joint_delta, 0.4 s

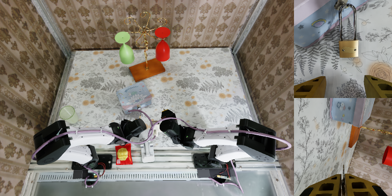R joints 67 75 24 14 47 -71, 224 -70 99, 88 23 -42, 35 29 89, 2. L joints -68 76 29 -16 -31 -41, 190 97 38, 63 -14 -76, -25 -97 -3, 42. Camera -165 6 938, 49 2 -87, -1 -100 -3

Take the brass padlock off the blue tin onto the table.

R500500500500500500498 L473490459610430525501
